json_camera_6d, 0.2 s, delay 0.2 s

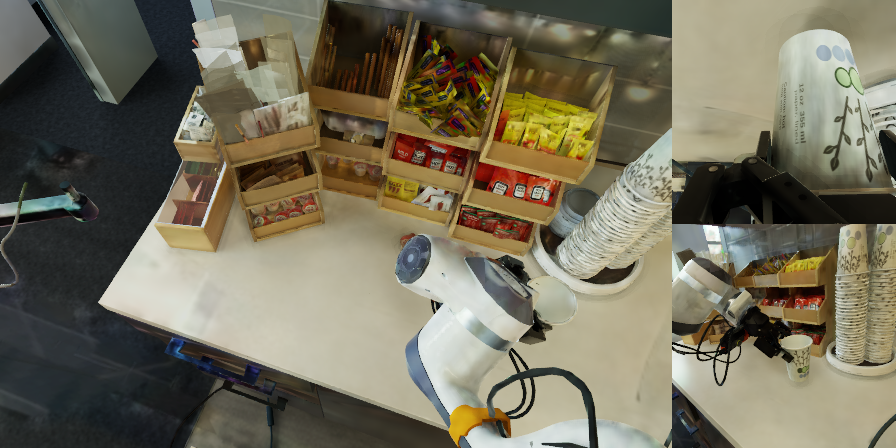R 361 147 764, 76 29 57, -5 -86 51, 78. Camera 841, -1 -52 -86
{"arm": {"position": [0.361, 0.147, 0.764], "rotation": [-0.643, 0.415, 0.644, -0.049, -0.861, 0.506], "gripper": 0.078}}

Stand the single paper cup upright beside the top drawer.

{"arm": {"position": [0.288, 0.141, 0.749], "rotation": [-0.633, 0.445, 0.633, -0.083, -0.852, 0.517], "gripper": 0.078}}
